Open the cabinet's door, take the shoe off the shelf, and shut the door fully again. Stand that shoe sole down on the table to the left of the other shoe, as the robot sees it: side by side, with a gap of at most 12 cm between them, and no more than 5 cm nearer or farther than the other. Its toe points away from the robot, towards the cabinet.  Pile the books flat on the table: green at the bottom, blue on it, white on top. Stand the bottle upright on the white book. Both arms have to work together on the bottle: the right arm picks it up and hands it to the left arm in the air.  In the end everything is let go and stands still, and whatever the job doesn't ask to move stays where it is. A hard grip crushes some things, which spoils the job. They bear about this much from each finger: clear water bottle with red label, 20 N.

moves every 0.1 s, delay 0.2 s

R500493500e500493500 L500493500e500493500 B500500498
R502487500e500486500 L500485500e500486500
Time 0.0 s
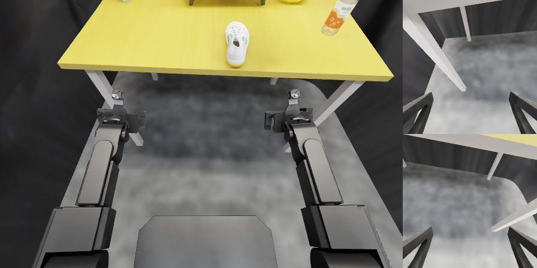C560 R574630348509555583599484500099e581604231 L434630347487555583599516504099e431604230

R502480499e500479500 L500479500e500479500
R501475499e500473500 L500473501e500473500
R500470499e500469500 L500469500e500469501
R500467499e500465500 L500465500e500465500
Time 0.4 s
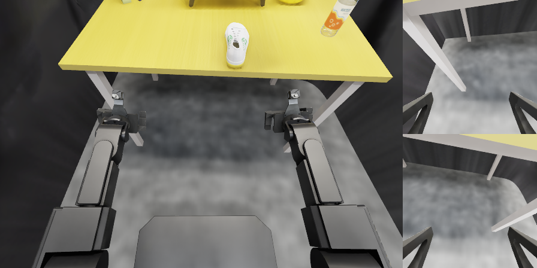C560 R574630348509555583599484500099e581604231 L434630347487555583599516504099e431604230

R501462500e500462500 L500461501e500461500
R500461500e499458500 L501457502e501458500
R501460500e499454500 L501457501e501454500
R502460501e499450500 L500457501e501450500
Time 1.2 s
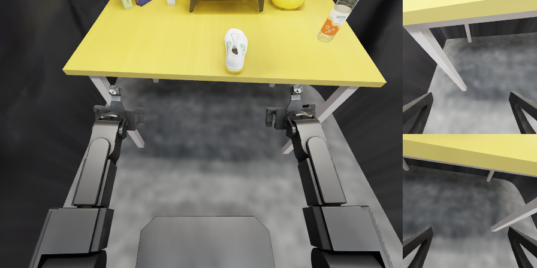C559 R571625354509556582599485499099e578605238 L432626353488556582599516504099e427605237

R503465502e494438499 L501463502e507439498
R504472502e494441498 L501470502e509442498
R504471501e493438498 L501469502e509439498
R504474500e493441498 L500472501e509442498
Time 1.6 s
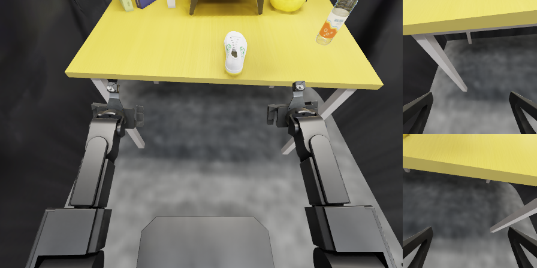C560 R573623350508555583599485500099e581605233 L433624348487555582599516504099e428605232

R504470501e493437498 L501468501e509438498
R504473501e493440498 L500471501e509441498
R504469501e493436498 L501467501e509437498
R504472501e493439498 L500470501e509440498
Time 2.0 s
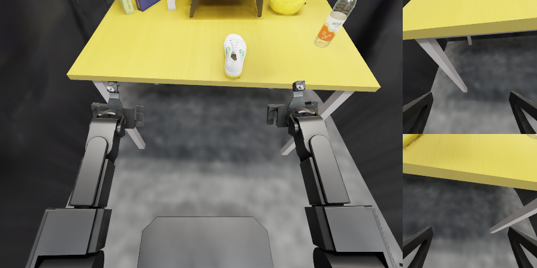C561 R571623350508555583599485500099e580606234 L431624348487556582599516505099e427605232

R504474501e493442498 L501472502e509443498
R504471501e493438498 L500469501e509439498
R504474501e493441498 L500472501e509441498
R504470501e493437498 L500468501e509438498
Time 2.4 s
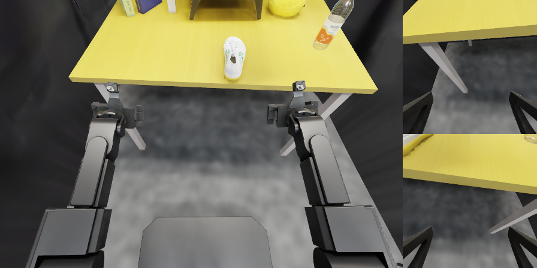C560 R572622350508555583599485500099e581605234 L433623348487555582599516505099e428605232

R504473501e493440498 L500471501e509441498
R504469501e493436498 L500467501e509437498
R504472501e493439498 L500470501e509440498
R504475501e493442498 L500473502e509443498
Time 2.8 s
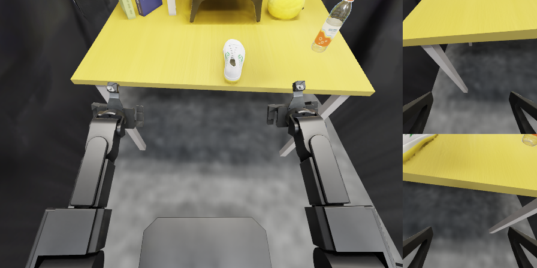C561 R577620346508556583599485500099e586602230 L437621344487556582599516505099e433602228

R504471501e493438498 L500469501e509439498
R504474500e493441498 L500472500e509442498
R504470501e493437498 L500468501e509438498
R504473501e493440498 L500472501e509441498
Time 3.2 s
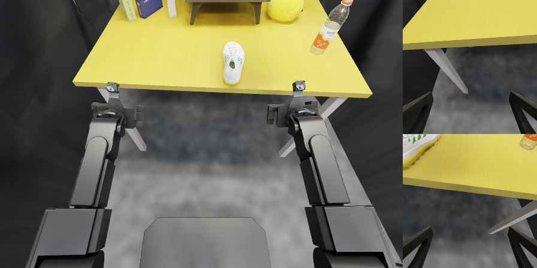C560 R574624349508555583599485500099e583607233 L435625348487555582599516505099e430606231

R504469501e493436498 L500467501e509437498
R504472501e493439498 L500470501e509440498
R504474501e493442498 L501473502e509443498
R504471501e493438498 L500469501e509439498
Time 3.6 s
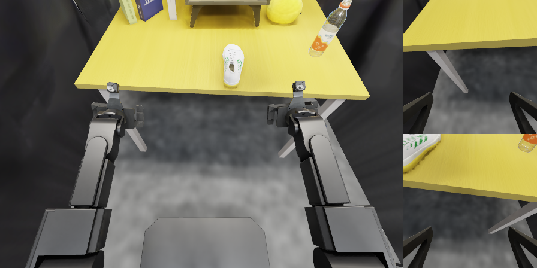C560 R572623349508556583599485500099e581605233 L433624347487556582599516505099e428605231

R504474500e493441498 L500472501e509442498
R504470501e493437498 L500468501e509438498
R504473501e493440498 L500471501e509441498
R504469501e493436498 L500467501e509437498
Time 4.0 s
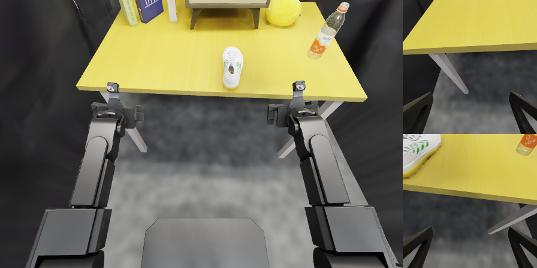C560 R571620349509555583599485499099e579602232 L432621348488555582599516504099e426602232

R504472501e493439498 L500470501e509440498
R504475501e493442498 L501473502e509443498
R504471501e493438498 L500469502e509439498
R504474500e493441498 L500473501e509442498
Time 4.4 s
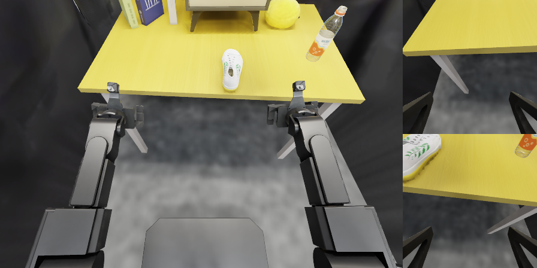C561 R573620345508555583599485500099e582603229 L434621343487555582599516505099e430602227

R504469501e493437498 L500468501e509438498
R504473501e493440498 L500471501e509441498
R504469501e493436498 L500467501e509437498
R504472501e493439498 L500470501e509440498
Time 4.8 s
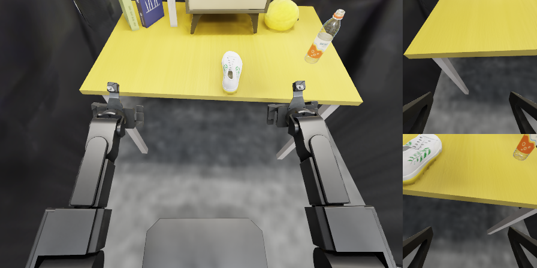C560 R574625344509556583599485499099e582607227 L435626343488555582599516504099e430607227

R504475501e493442498 L501473502e509443498
R504471501e493438498 L500469501e509439498
R504474500e493441498 L500473501e509442498
R504470501e493437498 L500468501e509438498
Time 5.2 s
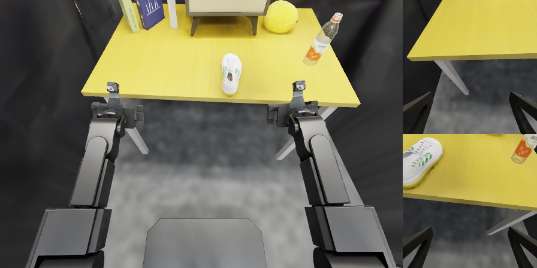C560 R575621344509555583599485499099e583603228 L436622343488555583599516504099e430603226

R504473501e493440498 L500471501e509441498
R504473501e493440498 L500471501e509441498
R504476501e493443498 L500475501e509444498
R504479501e493446498 L500477501e509447498
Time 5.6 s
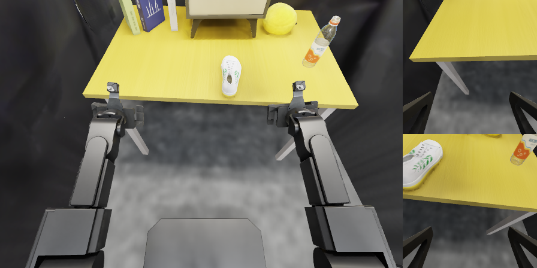C561 R575627350509555583599485499099e583609233 L436628349488555582599516504099e430609232

R504482500e493449498 L500481500e509449498
R503484499e493452498 L499484500e509452498
R502484499e493455498 L499485499e508455498
R502485499e494457498 L500485499e508458499
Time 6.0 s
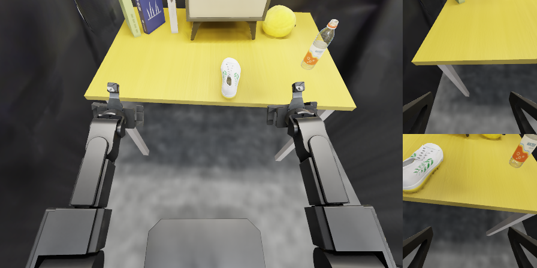C560 R572627352509555583599485499099e580608235 L433627352489554583599516503099e427608235

R502484499e494460499 L500483500e507461499
R501484499e494463498 L500483500e507464499
R501483500e494466499 L499483500e506466499
R500484499e494469499 L499483500e504469499
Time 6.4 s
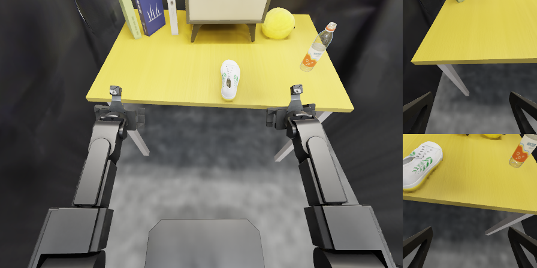C560 R576626350507555583599484502099e586605234 L436627346486555583599516506099e434605229

R498484500e494472499 L499483500e503471499
R497484499e495475499 L500483500e503474499
R498484499e497477499 L500483500e502477499
R500484499e499480499 L500483500e501480499
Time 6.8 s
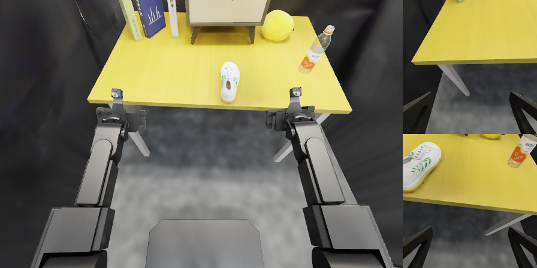C560 R574630351509555583599484500099e581606234 L434631349487555583599516505099e431606232

R500486500e499483499 L500484500e500483500
R500489499e499486499 L500487500e500486500
R500491499e499489499 L500490500e500489500
R500494500 L500493501
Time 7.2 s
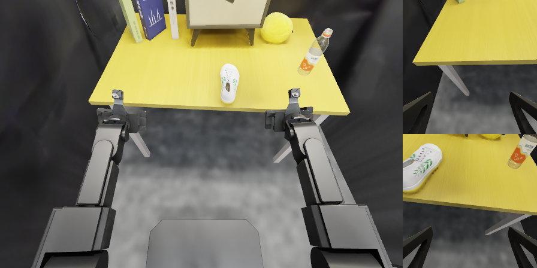C560 R572631350509556583599484500099e579607233 L432632348487555583599516504099e429606231

R500496500 L500495501
R500498500 L500496501
R500497501 L500496501
R500498500 L500496502
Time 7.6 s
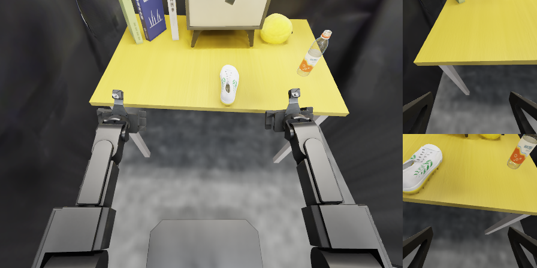C560 R579633348509556582599484500099e586608232 L439634347488556582599516504099e436608230

R500497500 L501496501
R500498500 L501497501
L501497501
L500497501
L501497500
L500498500
L500498501
hold
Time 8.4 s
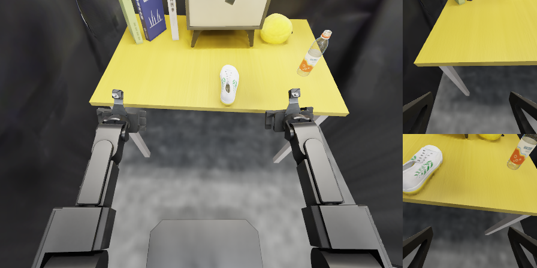C560 R579633348509556583599484500099e586608232 L439633347488555583599516504099e436608230

hold
L501495502501501500500e498498502
L503481511504503500500e491495508
L506460522508506499500e480490517
L510436533513509500500e469484528
L514416538517512501500e461477537
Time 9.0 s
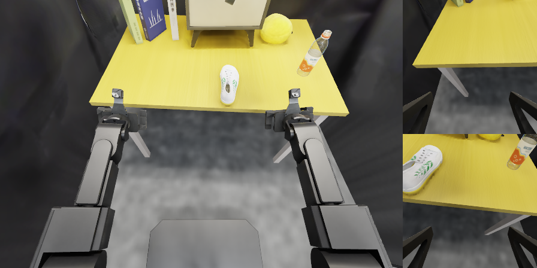C560 R579633348509556583599484500099e586608232 L440631348491554584599514502099e433606232

L521408534517515500500e455469539
L526406525516517501500e451461540
L530405515515520502500e449453539
L533411503512521503500e448445535
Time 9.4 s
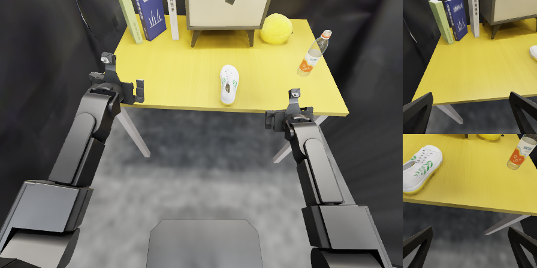C560 R579633348509556583599484500099e586608232 L447601361507536593599512488099e418597244

L530422491509520504500e449438529
L528435480505520504500e451432521
L521450471500519505500e454429512
L514463465497516506500e459428503
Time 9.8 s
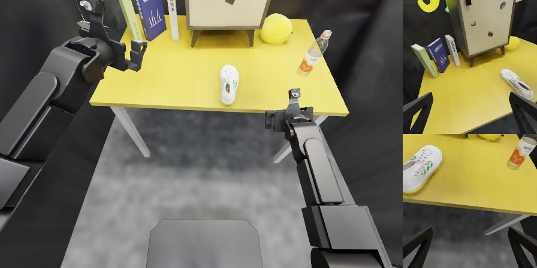C560 R579633348509556583599484500099e586608232 L459569362534524591592514462099e398576257

L505474461494512506500e464429495
L499484458491510505500e469433487
L492491458489507505500e474439480
L486496459488503504500e480446475
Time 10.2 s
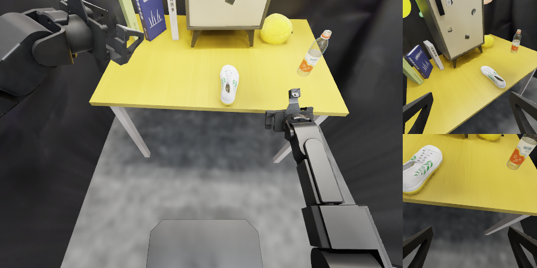C560 R579633348509556583599484500099e586608232 L463557348551533580581513443099e382549258

L485498461489501502500e484454474
L486500465490500501500e488462474
L488501471491499501500e492471478
L491500478493499500500e495480483
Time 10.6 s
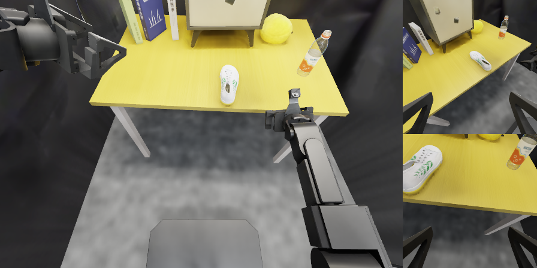C560 R579633348509556583599484500099e586608232 L458556332553547571579504438099e374529249

L495499487496499500500e497488489
L497499495e499494496
L500498498
L500498499
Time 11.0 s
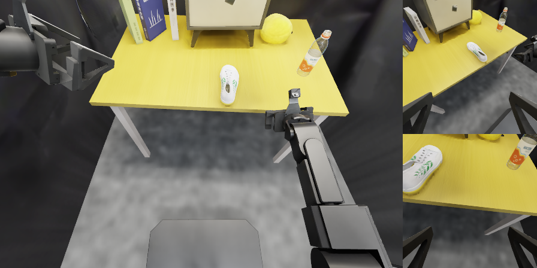C560 R579633348509556583599484500099e586608232 L455557325552553567580500439099e372522243

L500497499
L499498500
L499498499
hold
hold
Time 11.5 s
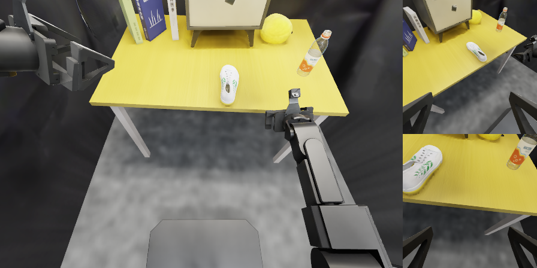C560 R579633348509556583599484500099e586608232 L455557325552553567579499439099e372522243

hold
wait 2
R496494503501500500500e500499503
R484479513504499500500e499498511
R464455525509496500500e499496524
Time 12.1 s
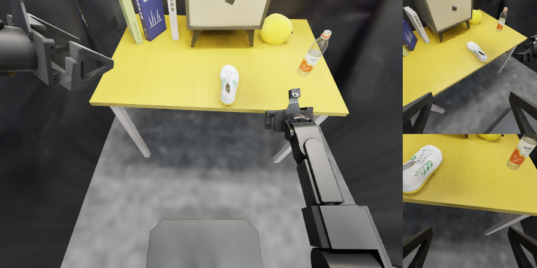C560 R579633348509556583599484500099e586608232 L455557325552553567580499440099e372521243

R441427537514493501500e497494539
R426405538519491503500e496490549
R415395530521490505500e494487554
R407392515520488506500e493482557
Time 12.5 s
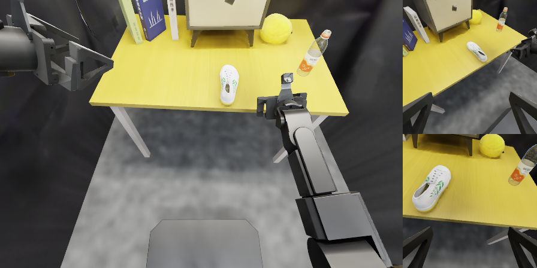C560 R566616357507546588599485500099e585606241 L455557325551553567580499440099e372521242

R403391500520486507500e491478559
R405394485519484508500e490474558
R411406470517482508500e490470555
R420419460514482508500e490468551
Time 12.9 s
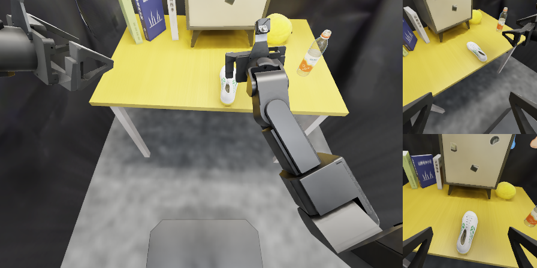C560 R534577361493523597599492509099e582600263 L455557325551553567580499440099e372521242

R431435454511482506500e490468545
R442448454509483505500e490470538
R455463458506485504500e491473531
R467476466504488502500e493478523
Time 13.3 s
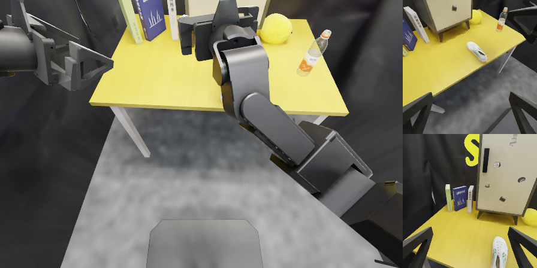C560 R506549347472505596596499528099e579589281 L455557325551553567580499440099e372521242

R480485477502492501500e496486514
R490493489501496500500e498493507
R495496496
R497497498
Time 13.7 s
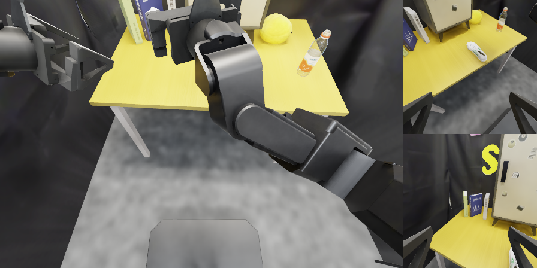C560 R496541336461500592592501539099e576582289 L455557325551553567580499440099e372521242

R497497498
R497497498
R498497498
R499498499
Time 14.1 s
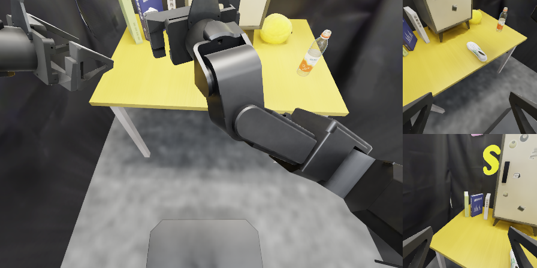C560 R496541336460500592592500540099e576582289 L455557325551553567580499440099e372521242

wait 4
B505499500
B510499500
B515498501
B519498500
B520497500
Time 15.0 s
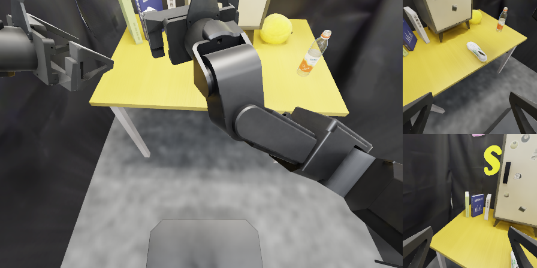C560 R495541336459499591591500541099e576581290 L455557325552553567580499439099e372521243

B521497500
B520497500
B520497500
B520496500
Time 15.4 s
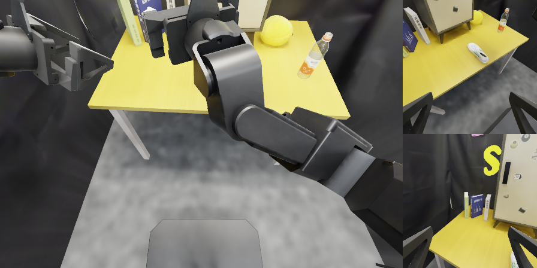C560 R490539336459499591591500541099e571579290 L450555325551553567580499440099e367519243

B520496500
B521496500
B521496500
B521497500
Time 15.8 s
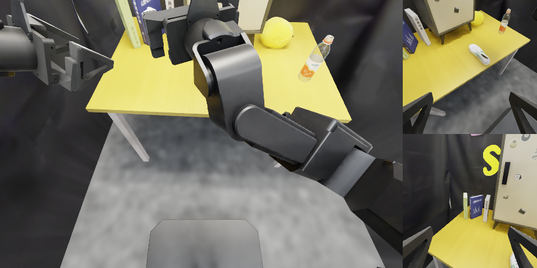C560 R488540338460499592592500540099e569581291 L448556328552553567579499439099e365521246

B521497500
B520497500
B520497500
B520496500
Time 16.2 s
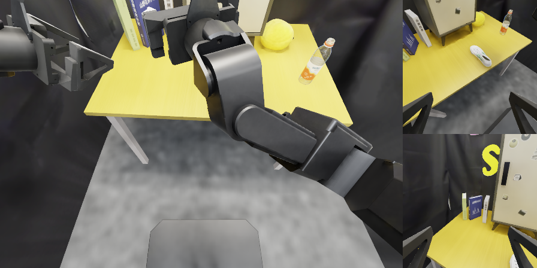C559 R487537335459499591591500541099e568577289 L446552325552553567579499439099e363517243

B520496500
B520496500
B520496500
B520497500
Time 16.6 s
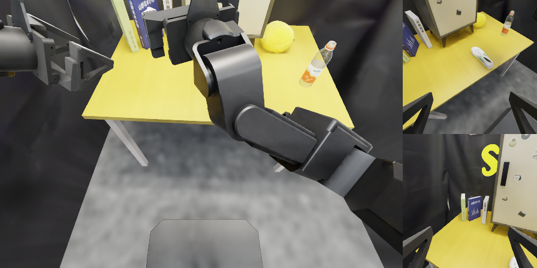C560 R492537334460499592592500540099e573577287 L452553324552553567579499439099e368517243

B521497500
B521497500
B521496500
B521496500
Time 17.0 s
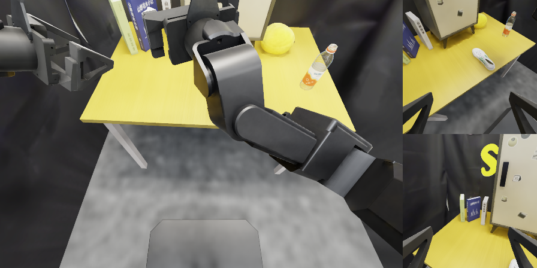C561 R491538337458499591591500542099e572579292 L451554326551553568580499441099e369519242

B520496500
B520496500
B520497500
B520497500
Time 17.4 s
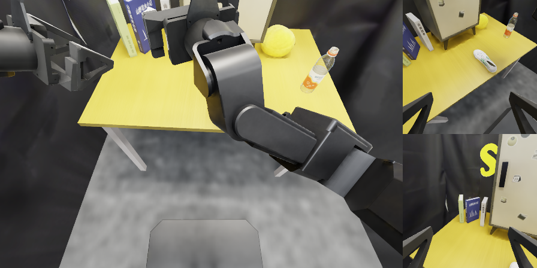C560 R494537336458499591591500542099e575578291 L454553325551553568580499440099e372518242

B520497500
B520497500
B520496500
B521496500
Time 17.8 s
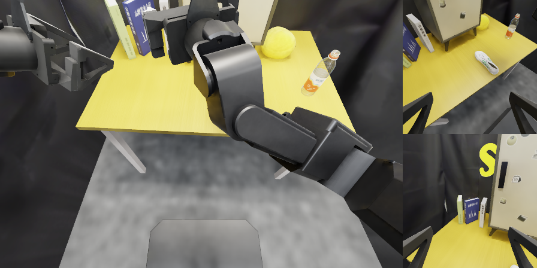C559 R489539337459499591591500541099e571580291 L449555327551553567580499440099e367520244

B521496500
B521496500
B521497500
B520497500
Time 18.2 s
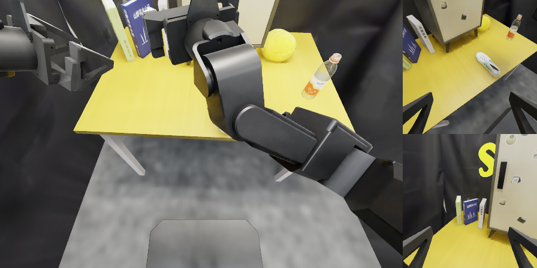C561 R492541335459499591591500541099e573581290 L452557325551553567580499440099e369521242

B520497500
B520497500
B520496500
B520496500
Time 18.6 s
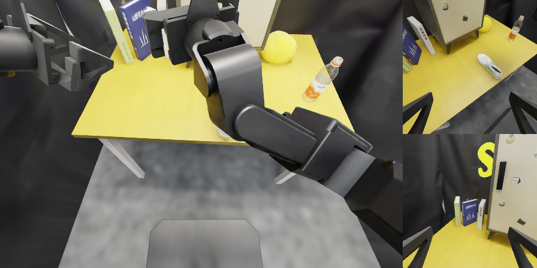C561 R490542335459499591591500541099e571582289 L450558324552553567580499440099e367522242

B520496500
B520496500
B521497500
B521497500
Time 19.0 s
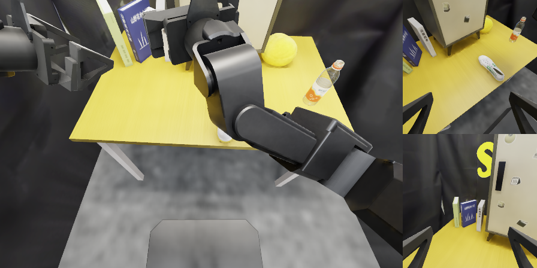C560 R492533336460499592592500540099e572574289 L451549326552553567579499439099e368514244

B521497500
B521497500
B520496500
B520496500
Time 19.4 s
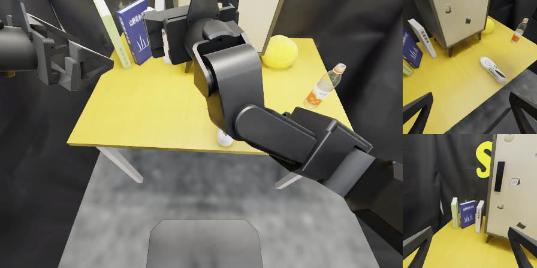C560 R491540341459499591591500541099e572581295 L451556330551553567580499440099e368521247

B520496500
B520496500
B520497500
B520497500
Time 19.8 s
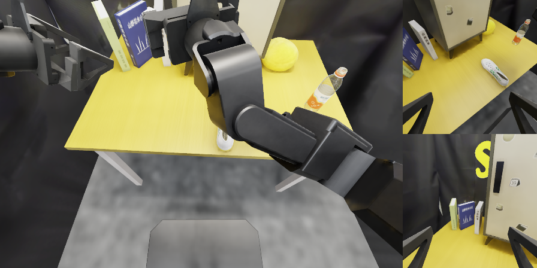C560 R491538337458499591591500542099e572579292 L451554326551553568580499440099e369519243

B521497500
B521497500
B521496500
B521496500
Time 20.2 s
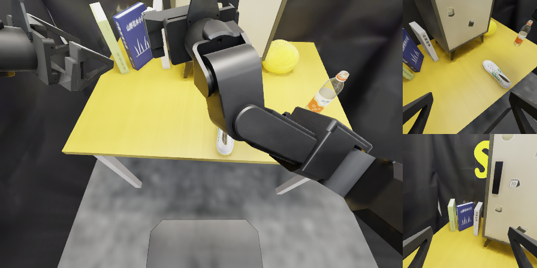C560 R495536335459499591591500541099e576577290 L455552325551553568580499440099e372517242

B520496500
B520496500
B520497500
B520497500
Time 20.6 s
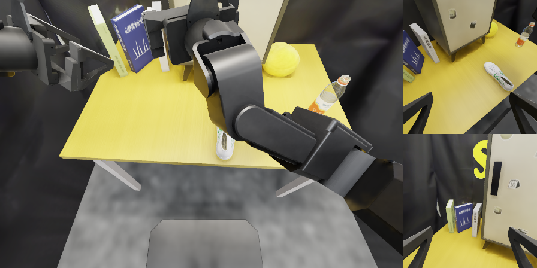C560 R488542338459499591591500541099e570583292 L448558328551553567580499440099e366523245

B520497500
B520497500
B520496500
B520496500
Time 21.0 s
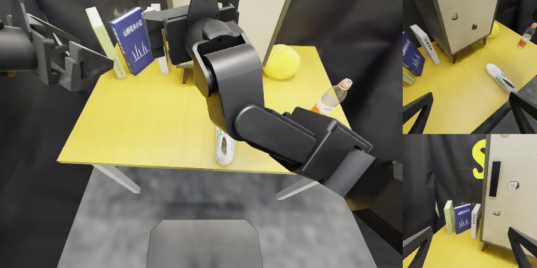C560 R486537338460499592592500540099e567578292 L446553328552553567579499439099e363518246

B521496500
B521496500
B521497500
B521497500
